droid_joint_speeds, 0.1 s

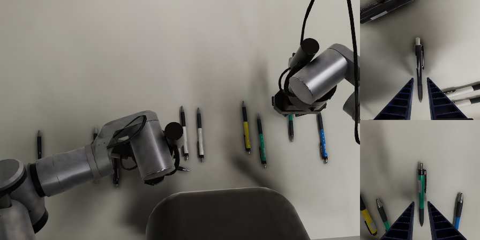R joints -49 -53 56 -80 -68 73 -52, 362 -287 19, 0 0 -100, -6 -100 0, 27. L joints -47 31 -65 -102 47 85 -57, 262 52 20, 0 0 -100, 95 -31 0, 26. Camera 130 16 1138, 21 -2 -98, -8 -100 0

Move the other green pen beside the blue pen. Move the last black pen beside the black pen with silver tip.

[0.02, 0.01, 0.01, 0.04, 0.01, -0.04, -0.02, 0.77, 0.01, -0.02, -0.01, 0.03, -0.03, -0.03, 0.00, 0.77]
